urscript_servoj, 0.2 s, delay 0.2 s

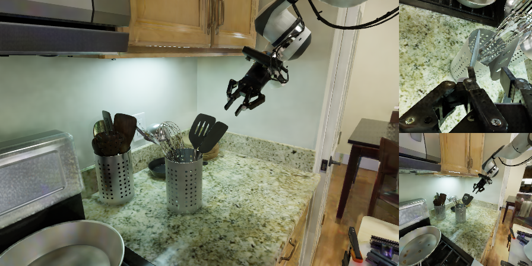R joints -10 7 -23 -113 48 97 29, 535 -118 314, 20 71 -67, 94 5 33, 37. Camera 119 559 493, 60 -74 -32, -77 -63 1
servoj([-0.1813, 0.1231, -0.3931, -1.9703, 0.8457, 1.6904, 0.5080])
rq_move(149)

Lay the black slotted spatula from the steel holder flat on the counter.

servoj([-0.1955, 0.1330, -0.4061, -1.9888, 0.9534, 1.7189, 0.6414])
